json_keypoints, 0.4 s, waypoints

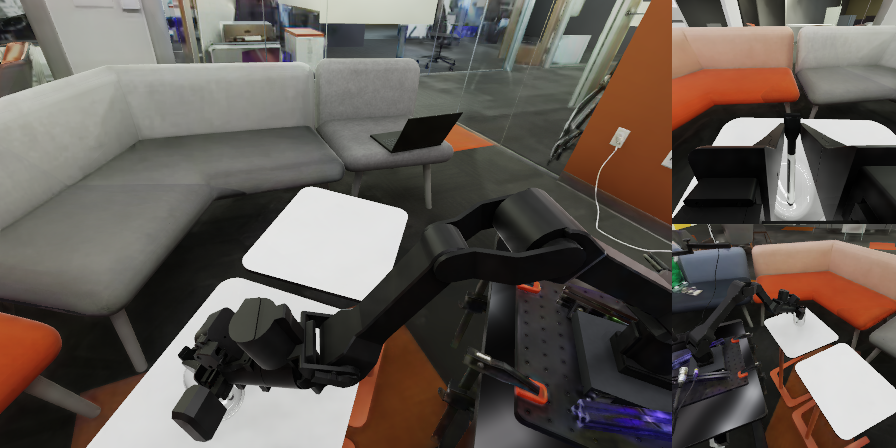R 591 242 108, 91 13 -40, 14 -99 0, 15. Camera 312 417 574, 29 -74 -60, -91 -40 6
{"arm": {"points": [482.2, 226.5, 155.7, 588.8, 259.3, 108.0, 593.7, 224.8, 108.0]}}

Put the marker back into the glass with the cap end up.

{"arm": {"points": [482.2, 226.7, 153.7, 587.8, 266.5, 106.1, 594.6, 217.5, 105.9]}}
